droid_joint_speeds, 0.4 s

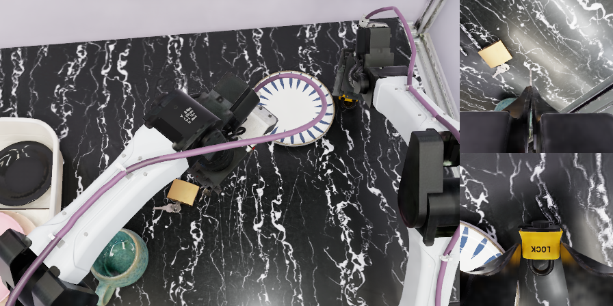R joints -3 132 99 -18 8 10, 562 -348 38, 62 -17 -77, -26 -96 0, 47. L joints -46 128 130 -77 2 4, 315 -19 163, 15 -21 -97, -77 -64 2, 2. Camera 55 -33 847, 41 -2 -91, -9 -100 -1

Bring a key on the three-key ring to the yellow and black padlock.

[-0.01, 0.00, 0.04, -0.05, -0.01, -0.01, 1.00, 0.00, 0.00, 0.00, 0.00, 0.00, 0.00, 1.00]
